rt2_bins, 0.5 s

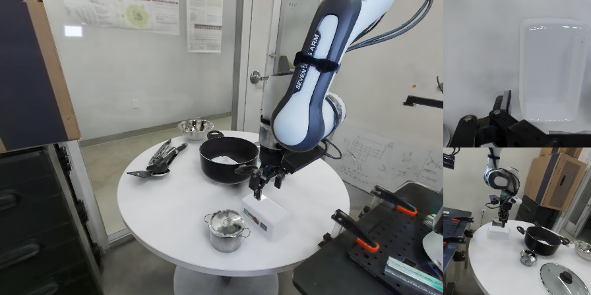R 391 135 103, 0 0 -100, -8 100 0, 82. Camera 45 542 509, 74 -51 -45, -55 -83 2

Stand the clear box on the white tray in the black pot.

0 124 130 126 127 129 128 1
